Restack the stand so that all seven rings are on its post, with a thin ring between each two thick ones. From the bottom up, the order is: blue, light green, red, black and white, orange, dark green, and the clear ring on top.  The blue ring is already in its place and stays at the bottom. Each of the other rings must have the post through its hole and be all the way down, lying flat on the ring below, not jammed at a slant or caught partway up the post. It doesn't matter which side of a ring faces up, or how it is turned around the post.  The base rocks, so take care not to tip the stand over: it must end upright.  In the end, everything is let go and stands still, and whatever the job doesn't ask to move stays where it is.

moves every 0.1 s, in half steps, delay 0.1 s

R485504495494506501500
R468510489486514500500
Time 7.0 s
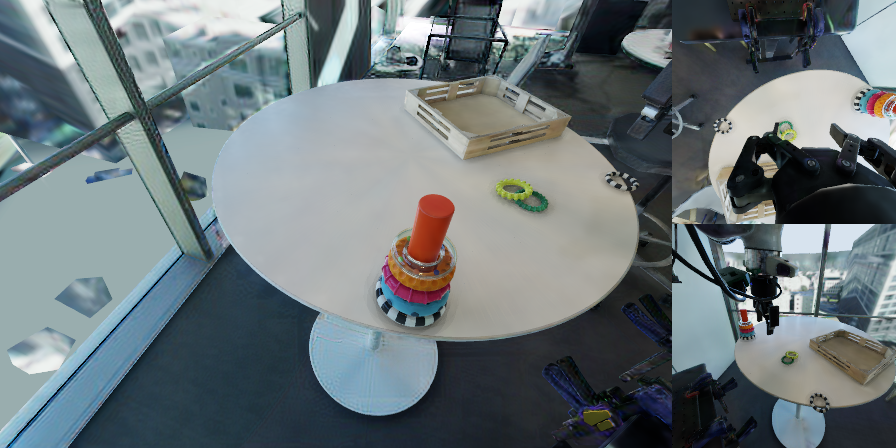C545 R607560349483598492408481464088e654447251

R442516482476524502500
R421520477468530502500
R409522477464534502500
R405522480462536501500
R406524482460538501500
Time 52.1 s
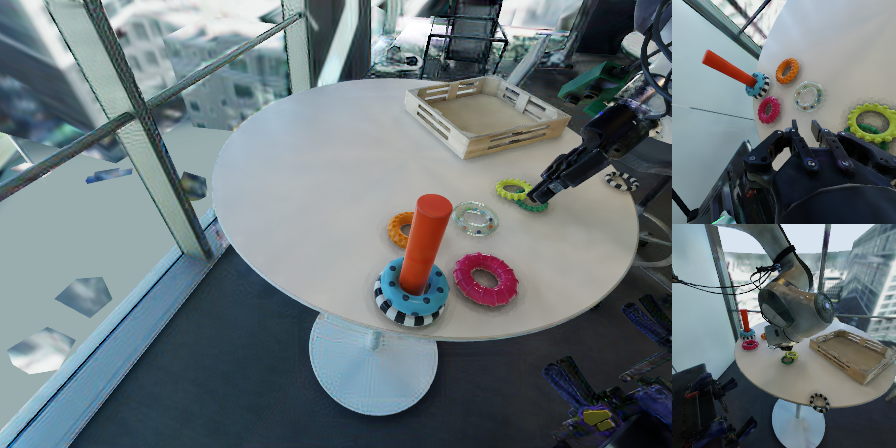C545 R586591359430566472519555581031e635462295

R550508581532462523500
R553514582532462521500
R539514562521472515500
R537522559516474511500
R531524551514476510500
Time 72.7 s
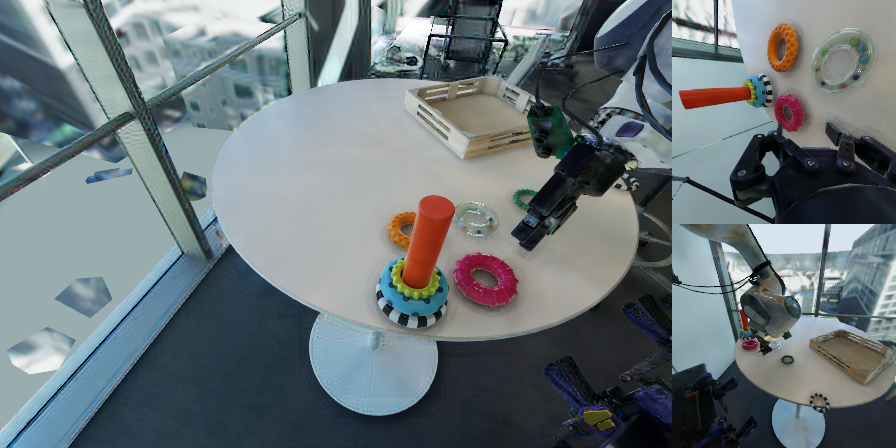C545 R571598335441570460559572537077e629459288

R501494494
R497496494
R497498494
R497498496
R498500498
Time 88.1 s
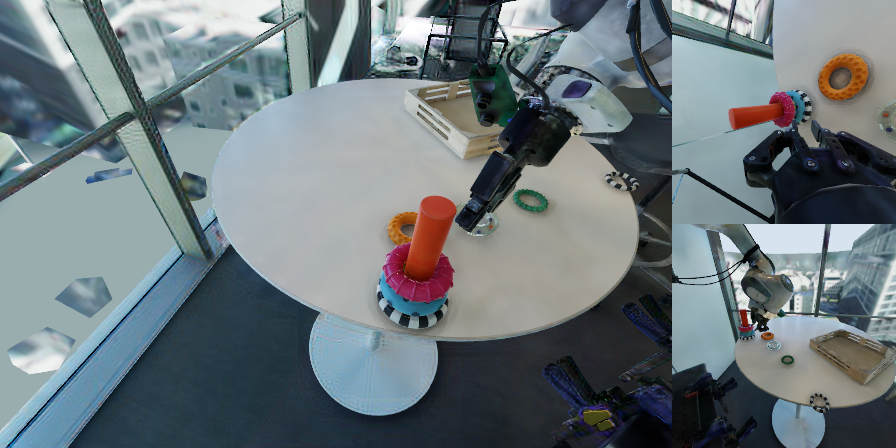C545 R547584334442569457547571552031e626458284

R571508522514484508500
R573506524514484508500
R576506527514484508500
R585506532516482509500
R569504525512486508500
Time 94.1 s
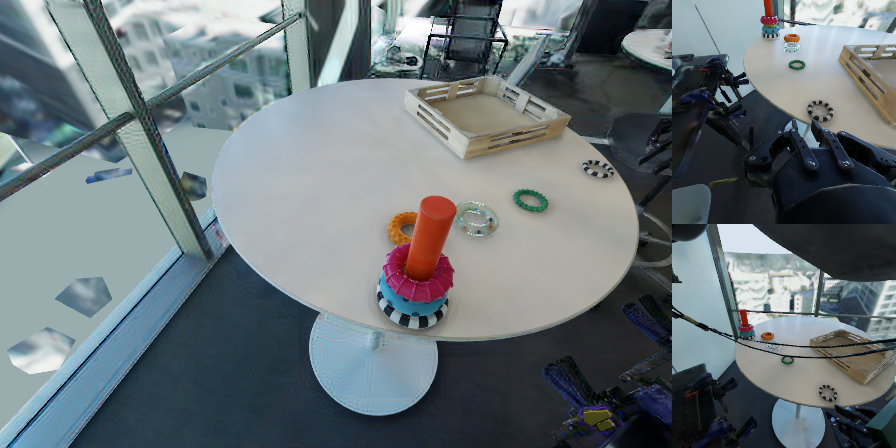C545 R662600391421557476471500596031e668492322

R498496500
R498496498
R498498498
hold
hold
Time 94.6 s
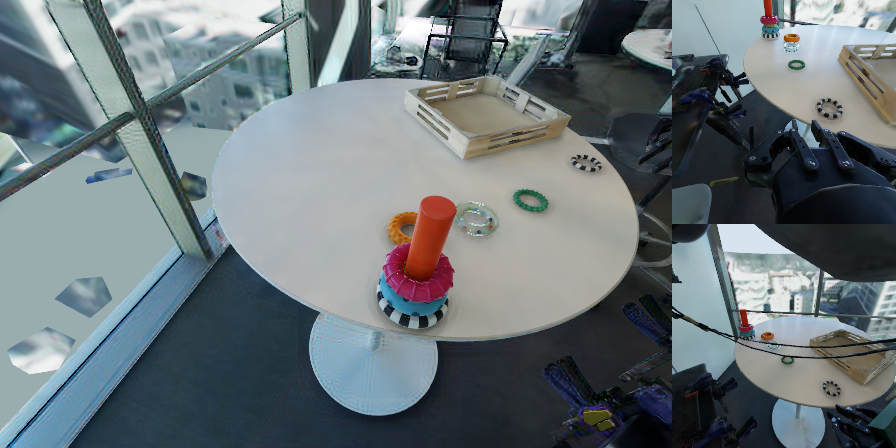C545 R662600392421557476471500596031e668493322

hold
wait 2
R477498520500502500540
R457498542500504500540
R454498549500504500540
R444502564502506498534
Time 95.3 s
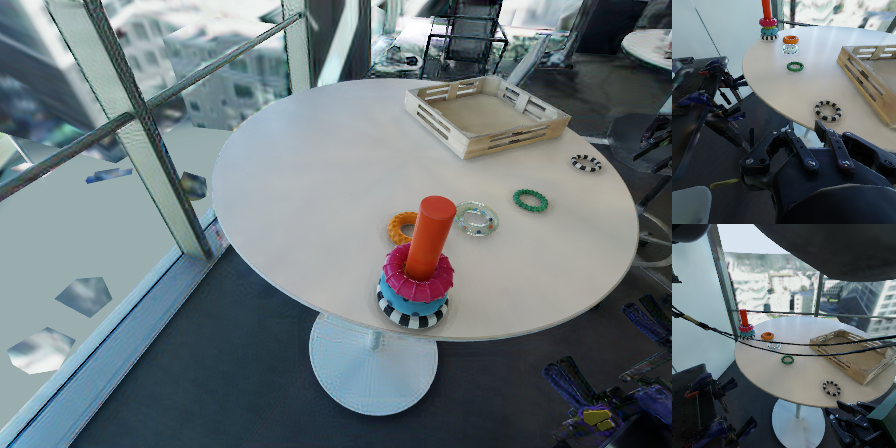C545 R658598394421556475471501596052e668493322

R440508577504508497525
R439516582504508497515
R441528567504508499506
R446538552504506499500
R460538537502506500500
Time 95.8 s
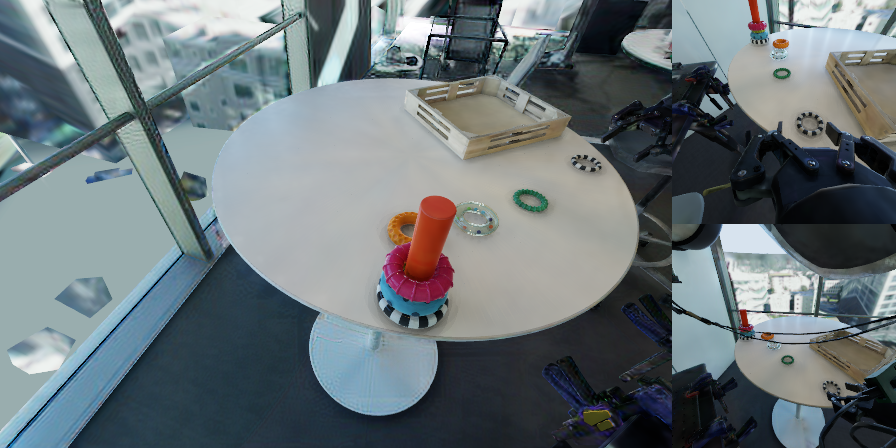C545 R647598402421557477473502596077e665495324

R468538528502506500500
R474536523504506499500
R477532520504506499500
R481528520504506499500
R480526516504506499500
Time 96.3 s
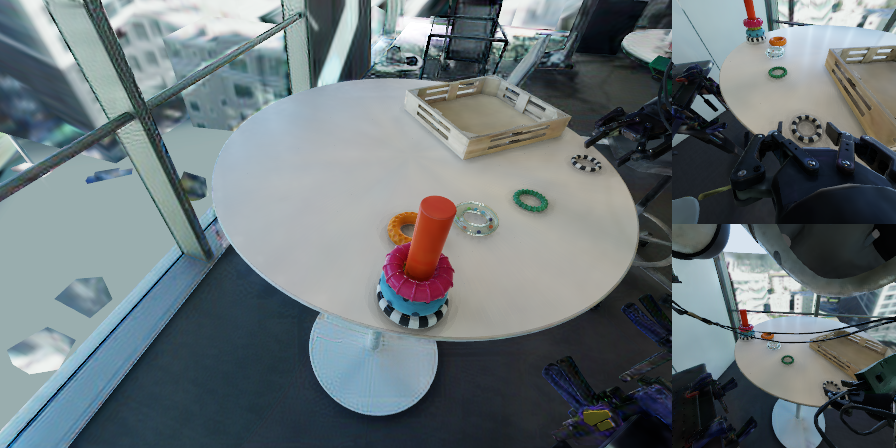C545 R643602403421557476472502596077e663497325

R480526516504506499500
R480526514504506499500
R477528510504506499500
R479526510504506499500
R483524509504506501500
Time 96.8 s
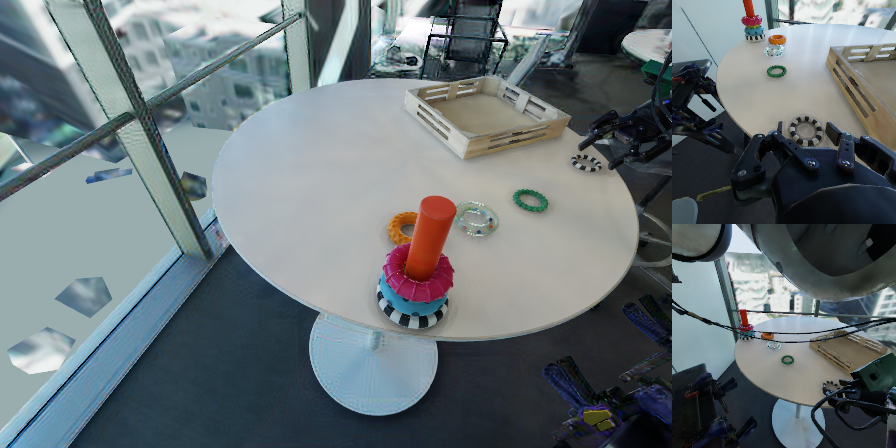C545 R641604403421557476472502596077e662498326

R488520510504508501500
R492518512504508501500
R494516513504506499500
R494514513506506499500
R493514509504504499500
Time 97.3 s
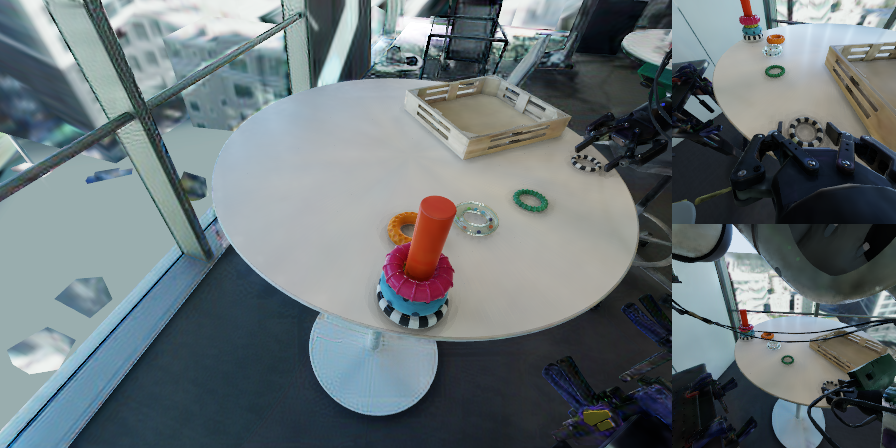C545 R640605404421557478474502597077e661498326

R497510505
R500508500
R504504499
hold
hold
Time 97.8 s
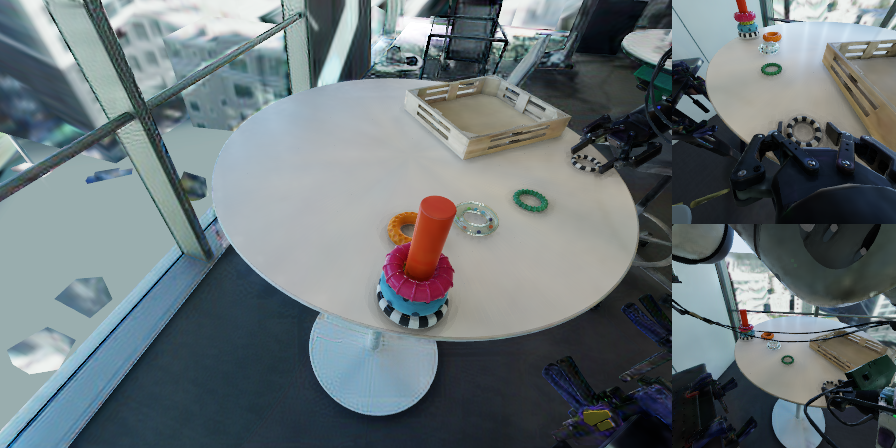C545 R639606404421557479475501597077e661498326

hold
hold
hold
hold
R498498500500500500460
R500498500500500500460
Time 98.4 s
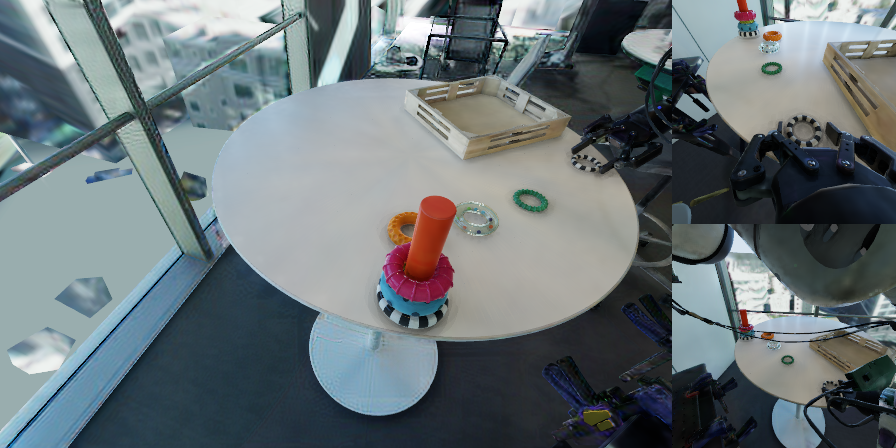C545 R639606404421557479475501597075e661498326

R500498500500500500460
R500498500500500500460
R500498500500500500460
R500498500500500500460
R500498500500500500460
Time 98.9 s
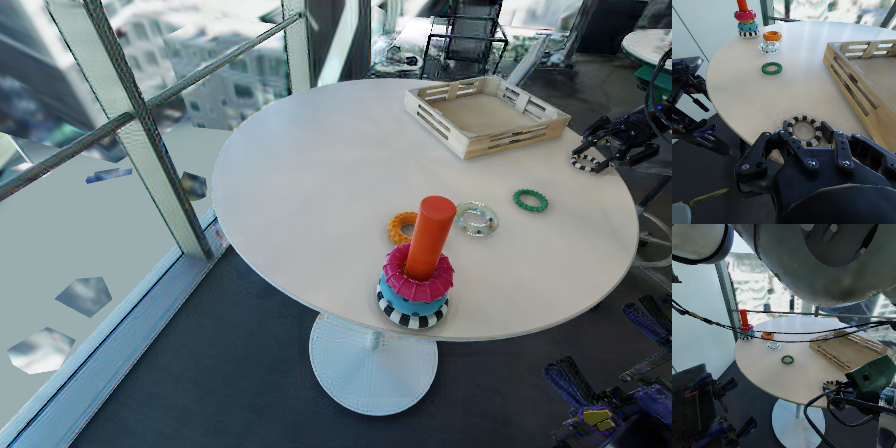C545 R639606404421557479475501597061e660497326

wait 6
R493468495
R486438488
R465426472500496500490
R445424453498494500490
R434434436496492501490
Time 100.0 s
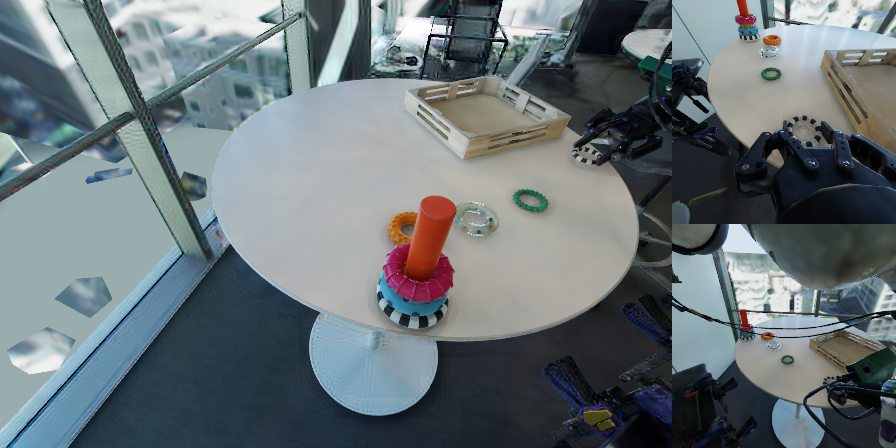C545 R636599404421557480474498597061e659493324

R428446425496492499490
R429456421496492499490
R432460422497492496490
R453472439497494496490
R453472439499494496490
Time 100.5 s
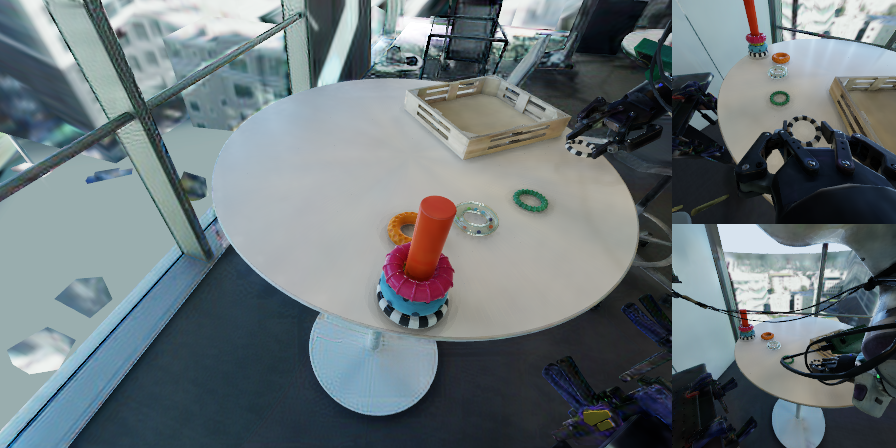C545 R622590394421556474469500595061e652481317

R451470437499492496490
R444466433501492496490
R454472445501492494490
R450470444501492494490
R447468440501492494490
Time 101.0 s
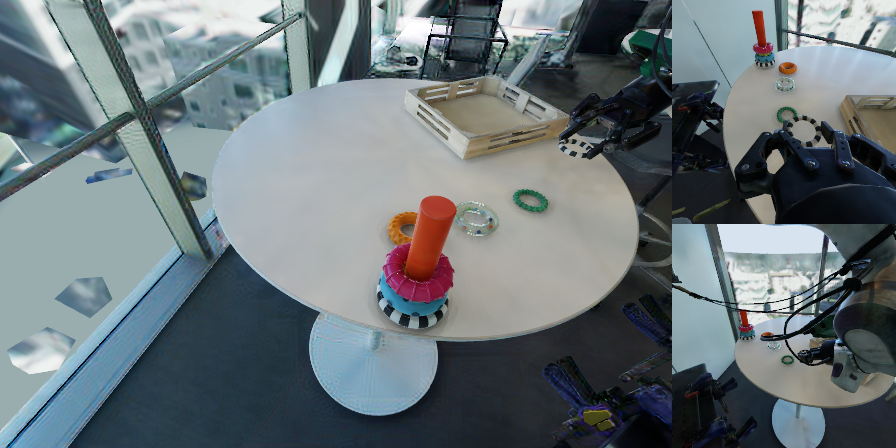C545 R612584386422555471465500594061e648474311

R442466435501490494490
R456474445501492494490
R454472443499492494490
R451470441499492494490
R442466437499492492490
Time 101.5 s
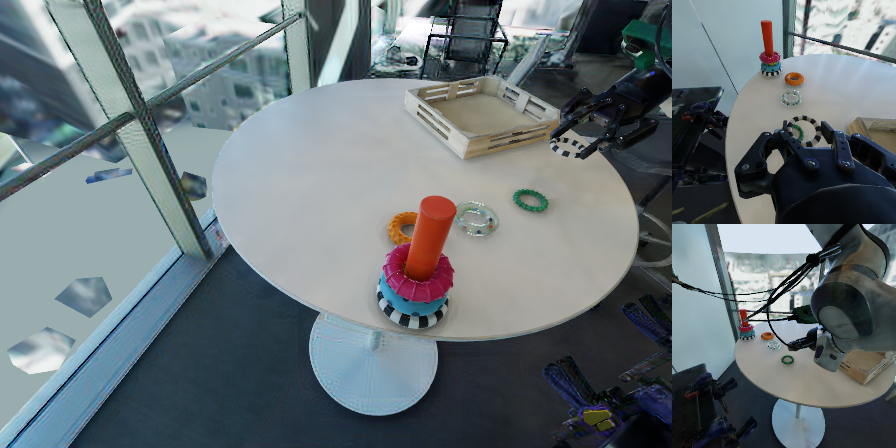C545 R601579377423555468460499592061e645467305

R457474449499494492490
R452470447499494492490
R450468446499494492490
R443466441499494492490
R455472451499494492490
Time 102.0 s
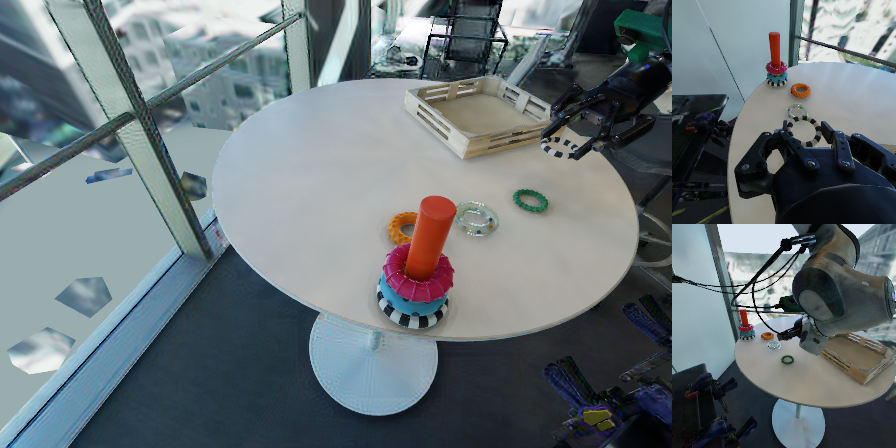C545 R590573368425555464456499590061e643462298

R453470449501494492490
R448470448501494492490
R441466443501494492490
R455474453499496494490
R451472452499494494490
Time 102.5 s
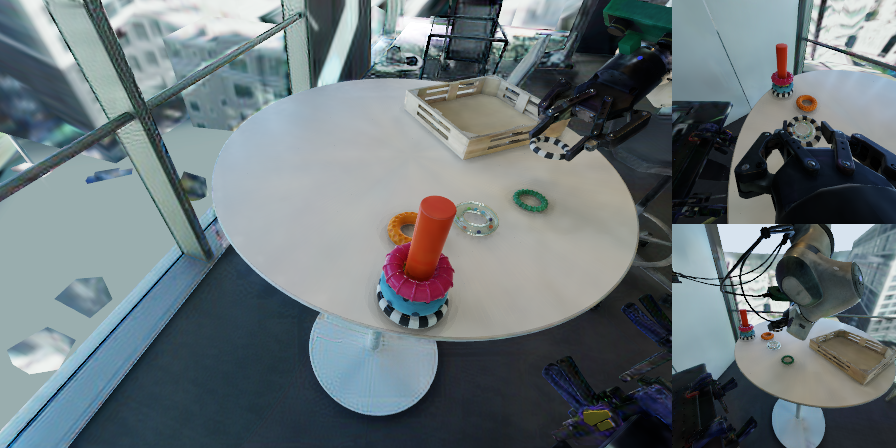C545 R579568359427556460451499587061e641458291

R449470450499494494490
R440468447499494494490
R450474458501496494490
R446472457501496494490
R443470453501494496490
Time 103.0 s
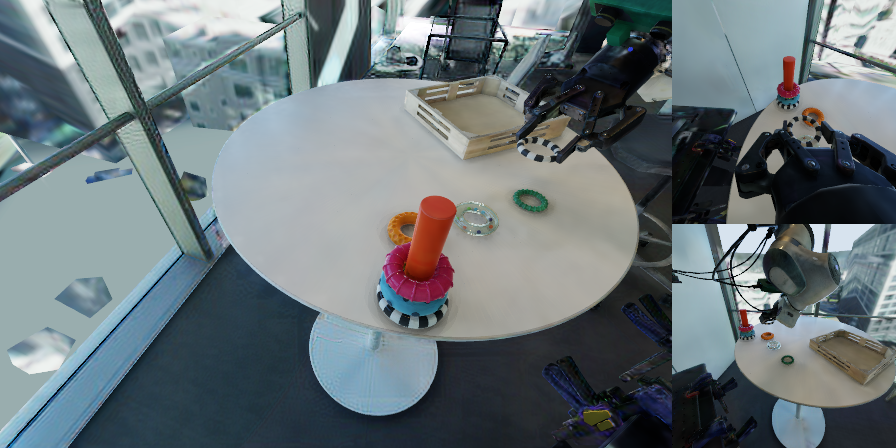C545 R569563351430556456446500584061e639456286

R434466448499494496490
R448472460
R444472459501498496490
R442472455
R432470449500500498490
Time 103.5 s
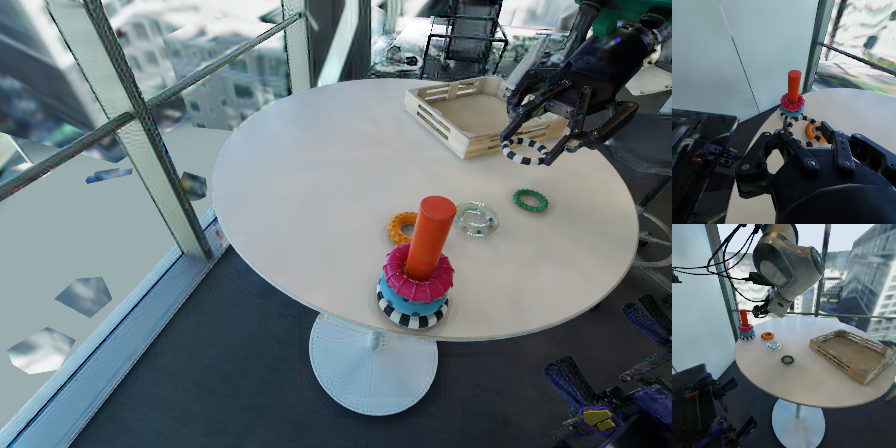C545 R559559342433556452442500581061e638454281

R446476459
R444478457499500496490
R440478456501500496490
R430476449501500496490
R444480459
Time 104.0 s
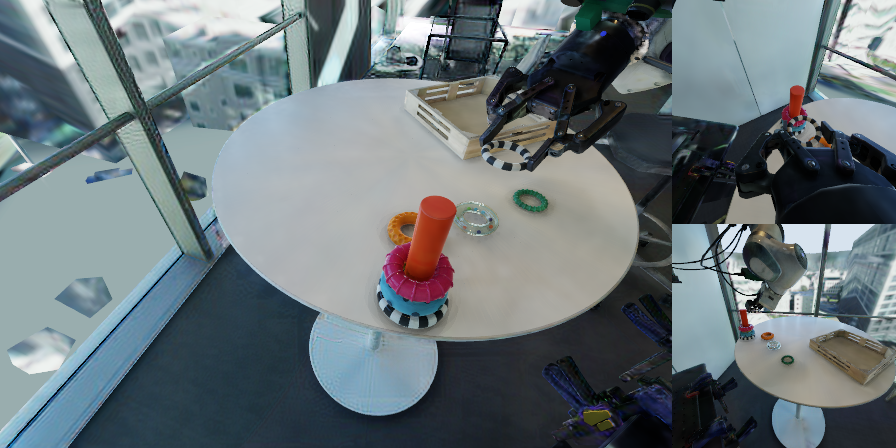C545 R547555334434556450439500579061e636452277

R442484455500498498490
R439486454500498498490
R432488449500498498490
R442492459
R447492463499498496490
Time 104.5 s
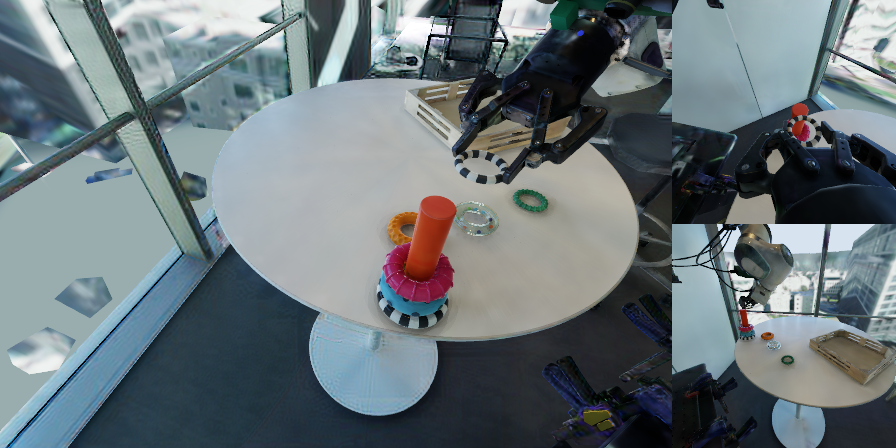C545 R536553324436556447436500577061e634452274

R452492470
R455492473500500498490
R458492479
R460492482500500498490
R468492489
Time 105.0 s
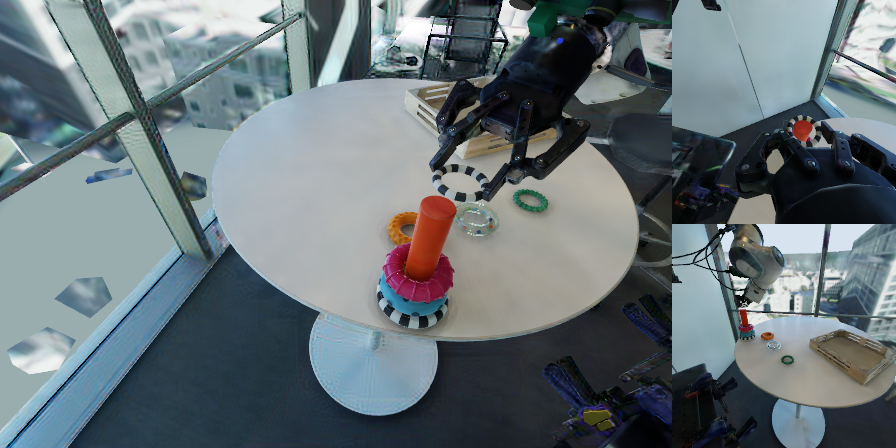C545 R530553318438557446434500575061e633452273

R473498495
R476502500
R476508502
R476512502
R476516500
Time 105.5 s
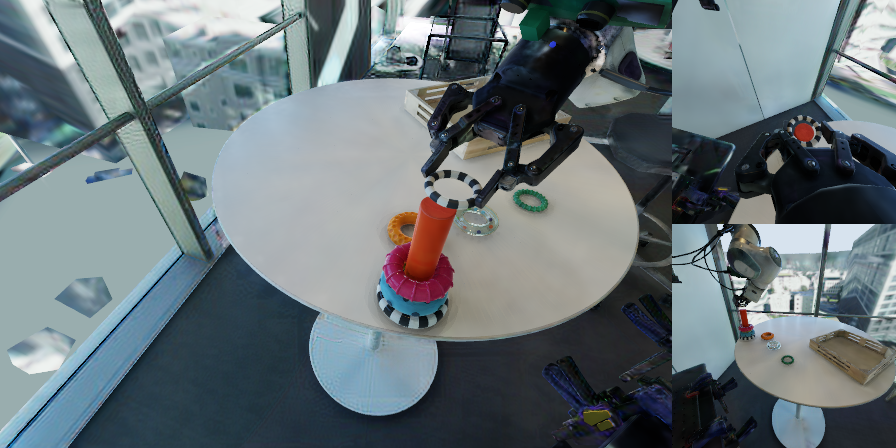C545 R528554316438557446434500575061e632452273

R480512501
R482508503
R485504505
R485502505
R485500505
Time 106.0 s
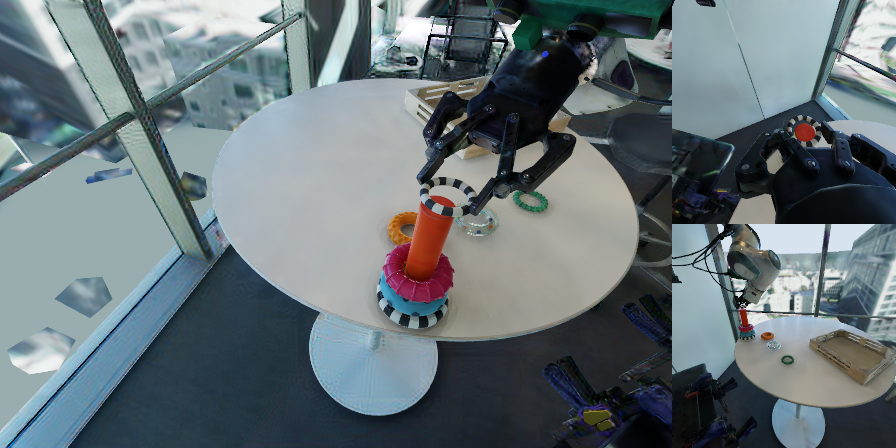C545 R527555316438557446434500575061e631452273

R487500504
R489500506
R493498505
R497498507
R499498504
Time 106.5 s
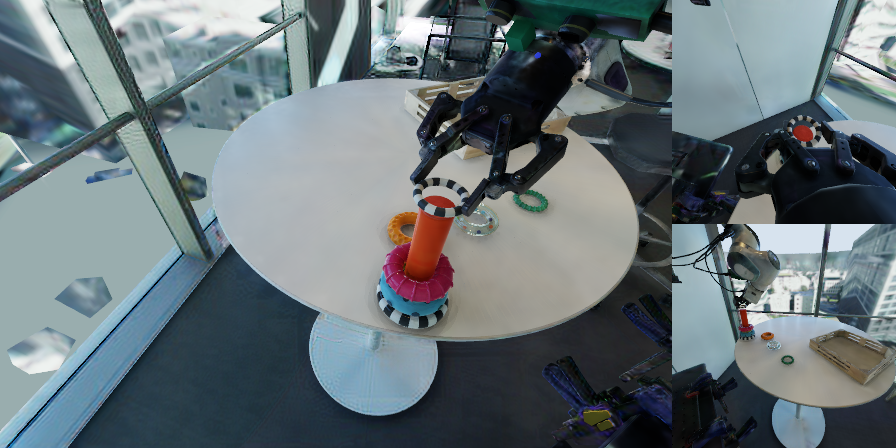C545 R525555316438557446435501576061e631453274

hold
hold
hold
hold
hold
hold
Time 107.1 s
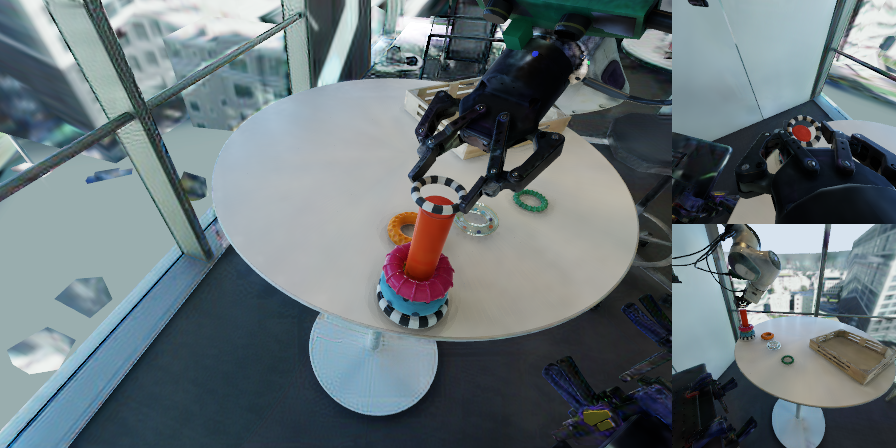C545 R525555317438557446435501576061e630453274

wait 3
R506504497
R507508495
R505518495
R505530495
R505540495
R505548495
R504568497
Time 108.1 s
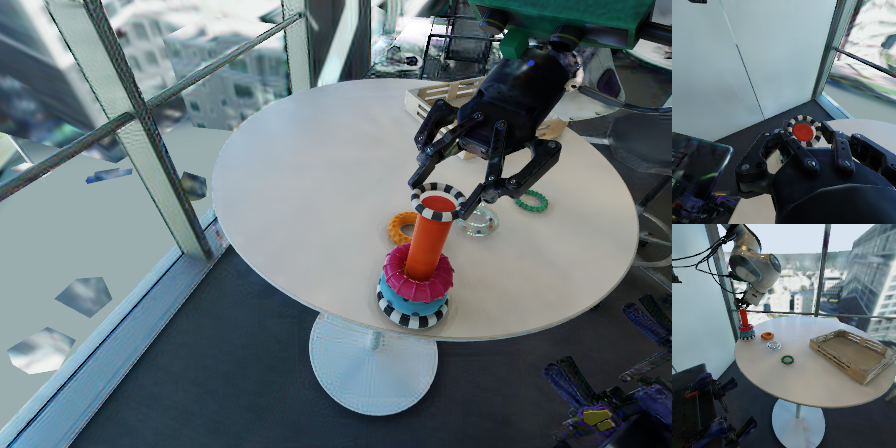C545 R525559316439557445435503576061e629454276

R502584498
R502578498
R502576498
R500568500
R500560500505498503490
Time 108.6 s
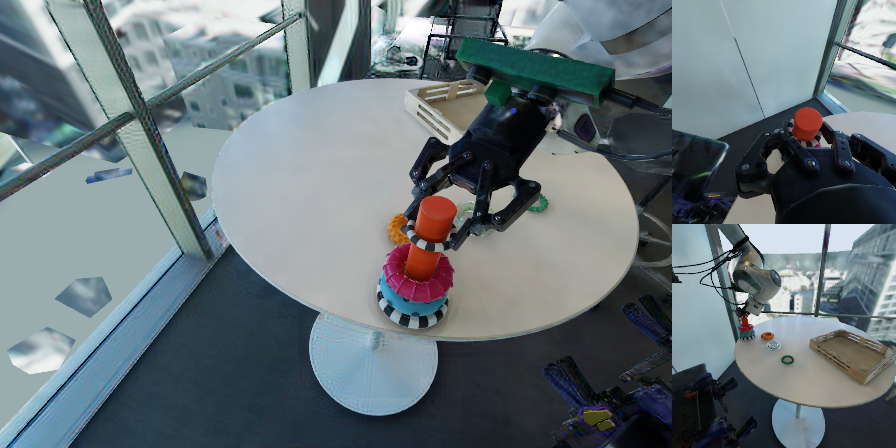C545 R525572316439557445435503576061e626457282

R500552500505498503490
R498544500507498503490
R496532503507498503490
R496526503505500503490
R494524503
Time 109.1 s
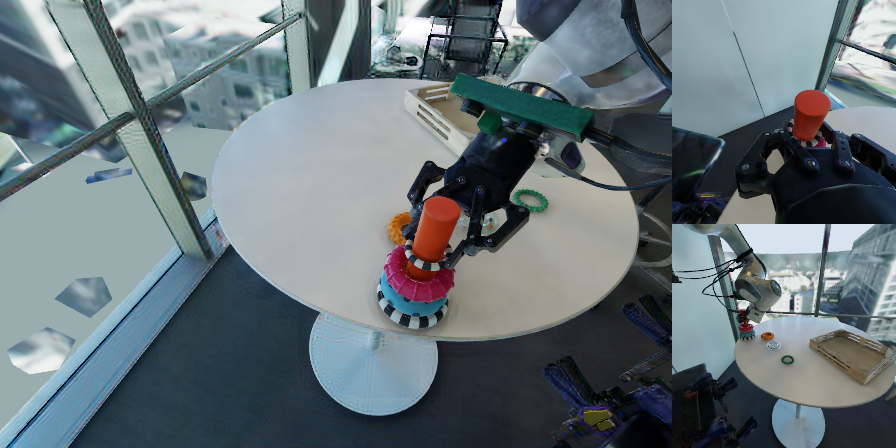C545 R526579315439557445434503575061e623459285

R494524503
R496528503507498503490
R496528503506498501490
R494526503
R494520503
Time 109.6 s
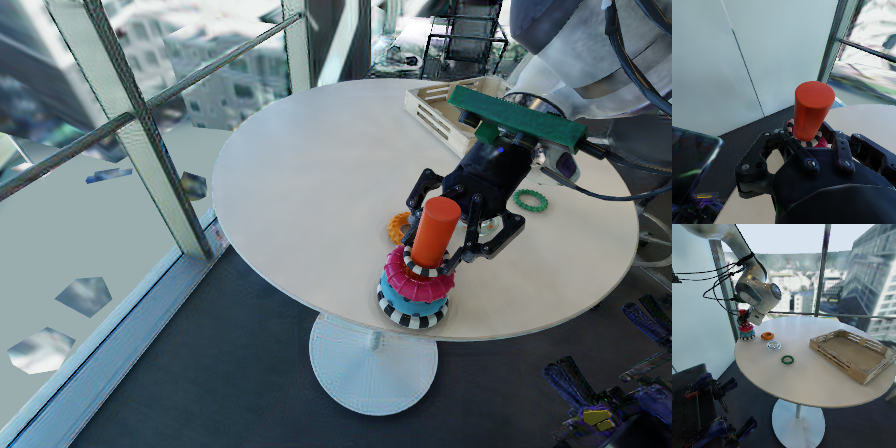C545 R526582315439557445435503576061e622461286

R494514503
R496510503
R496508503
R496508501
R498506498
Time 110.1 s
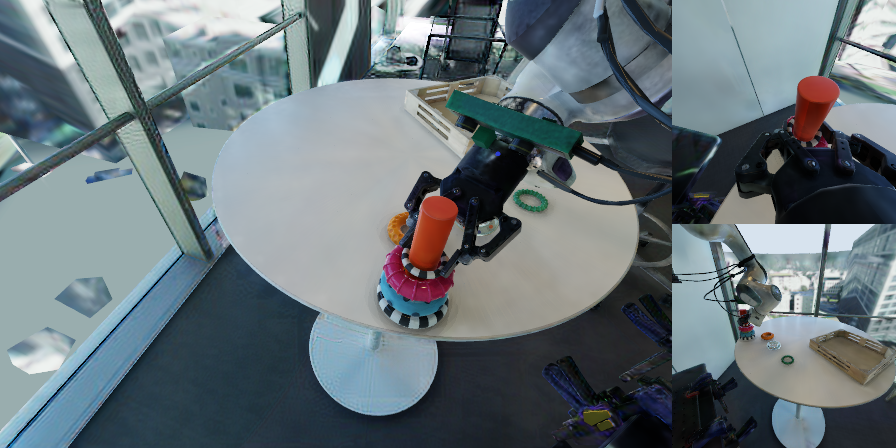C545 R526583316439557445434501575061e622461287

R498504498
hold
hold
hold
hold
hold
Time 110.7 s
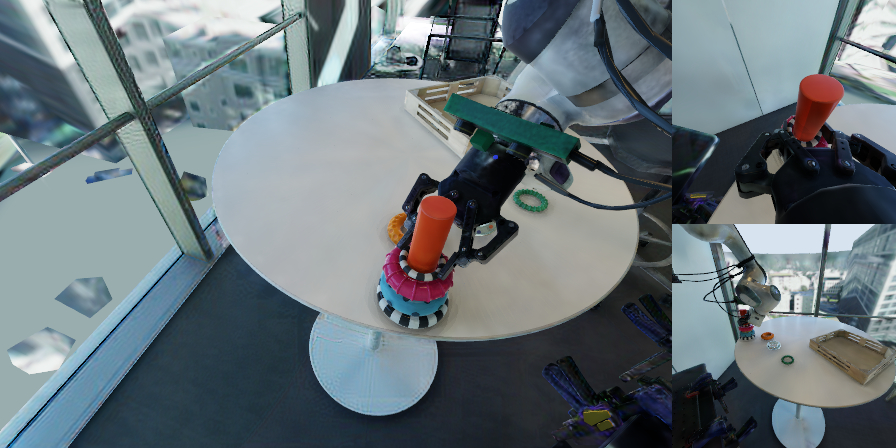C545 R525584316439558446434501575061e621461287

hold
hold
R502498500498500502527
R502498500498500502527
R502498500498500500527
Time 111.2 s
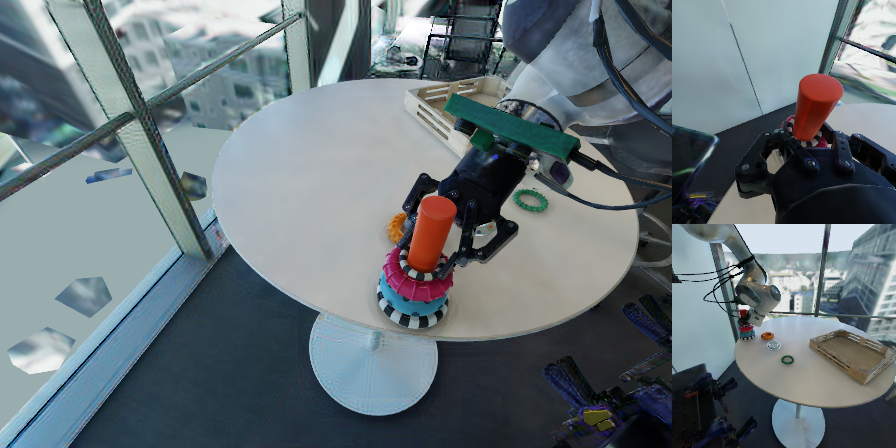C545 R525584316439558446434500575067e621461287

R502500498498500500520
R501500496498500500511
R501498496
R501498496
R501498496
